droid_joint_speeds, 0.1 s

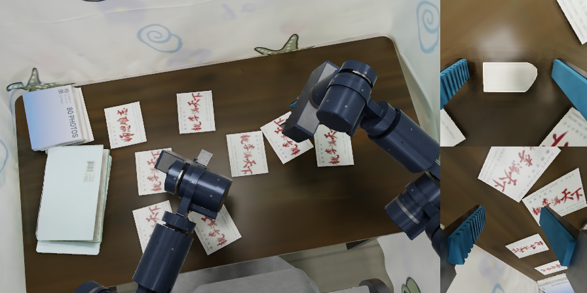R joints 143 -92 46 79 37 -102 -2, 474 -203 130, 18 22 -96, -79 61 -1, 49. L joints -102 -124 -64 69 -158 78 3, 405 13 21, 25 -18 -95, -59 -81 0, 72. Camera 82 31 1211, 31 -6 -95, -18 -98 0

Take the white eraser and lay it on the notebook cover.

[0.00, 0.00, 0.00, 0.00, 0.00, 0.00, 0.00, 0.48, 0.00, 0.00, 0.00, 0.00, 0.00, 0.00, 0.00, 0.35]
